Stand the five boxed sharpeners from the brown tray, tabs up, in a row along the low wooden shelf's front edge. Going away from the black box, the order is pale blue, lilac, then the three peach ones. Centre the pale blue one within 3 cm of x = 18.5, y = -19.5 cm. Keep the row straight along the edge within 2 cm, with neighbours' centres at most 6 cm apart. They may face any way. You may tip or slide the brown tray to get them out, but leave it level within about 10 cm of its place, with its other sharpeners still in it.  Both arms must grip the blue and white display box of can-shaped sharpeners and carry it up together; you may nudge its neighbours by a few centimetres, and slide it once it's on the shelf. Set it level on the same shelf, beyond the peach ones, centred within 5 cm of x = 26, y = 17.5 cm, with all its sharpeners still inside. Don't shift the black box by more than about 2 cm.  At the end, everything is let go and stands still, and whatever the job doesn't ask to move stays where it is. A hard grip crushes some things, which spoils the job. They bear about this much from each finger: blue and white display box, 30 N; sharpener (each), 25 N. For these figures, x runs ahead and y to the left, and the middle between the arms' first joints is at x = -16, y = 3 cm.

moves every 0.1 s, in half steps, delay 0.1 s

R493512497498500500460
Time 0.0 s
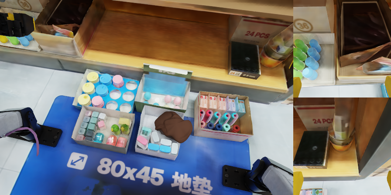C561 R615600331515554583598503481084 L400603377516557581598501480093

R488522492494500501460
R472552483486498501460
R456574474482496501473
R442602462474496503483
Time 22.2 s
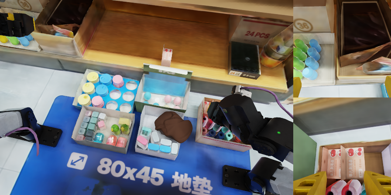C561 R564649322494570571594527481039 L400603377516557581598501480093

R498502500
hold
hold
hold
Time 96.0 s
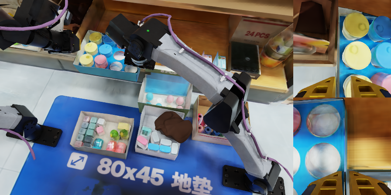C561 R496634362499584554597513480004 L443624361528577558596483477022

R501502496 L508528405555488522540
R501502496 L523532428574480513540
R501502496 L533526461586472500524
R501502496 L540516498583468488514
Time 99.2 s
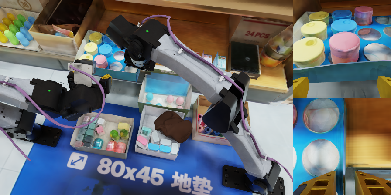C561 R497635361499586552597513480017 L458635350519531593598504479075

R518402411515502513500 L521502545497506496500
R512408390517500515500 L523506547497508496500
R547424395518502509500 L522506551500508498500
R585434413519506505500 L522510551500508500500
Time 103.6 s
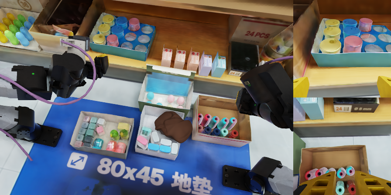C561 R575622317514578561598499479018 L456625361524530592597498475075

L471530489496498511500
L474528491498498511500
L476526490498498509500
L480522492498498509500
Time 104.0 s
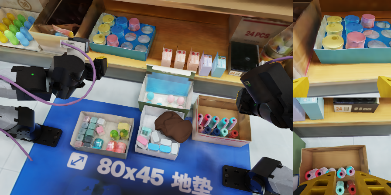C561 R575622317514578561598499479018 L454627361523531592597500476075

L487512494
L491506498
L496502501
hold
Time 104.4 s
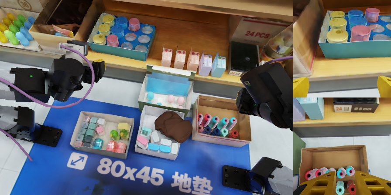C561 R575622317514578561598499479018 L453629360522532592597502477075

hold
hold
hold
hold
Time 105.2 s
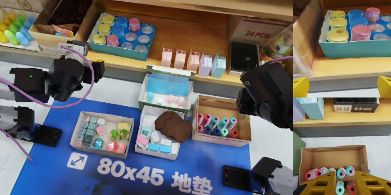C561 R575622317514578561598499479018 L453629360521532592597502477075

hold
hold
hold
hold
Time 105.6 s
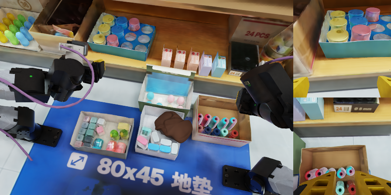C561 R575622317514578561598499479018 L453629360521532592597502477075

done
